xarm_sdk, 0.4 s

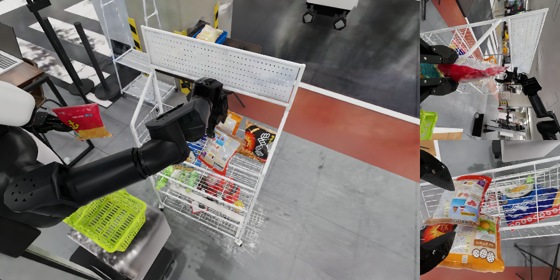R 606 -369 219, 19 -2 -98, 98 -7 19, 84. L 303 191 272, 53 -83 -18, -84 -53 -3, 16. Camera -28 -662 1043, 54 29 -79, 47 -88 0
right.set_servo_cartesian([606.0, -368.7, 219.1, 168.9, 0.4, 86.1])
right.set_gripper_position(732)
left.set_servo_cartesian([302.6, 190.6, 272.4, -169.7, -79.6, -67.8])
left.set_gripper_position(138)

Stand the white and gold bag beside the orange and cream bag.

right.set_servo_cartesian([607.8, -384.9, 216.2, 170.8, 0.1, 87.0])
right.set_gripper_position(835)
left.set_servo_cartesian([302.5, 190.7, 272.3, -169.7, -79.6, -67.8])
left.set_gripper_position(0)
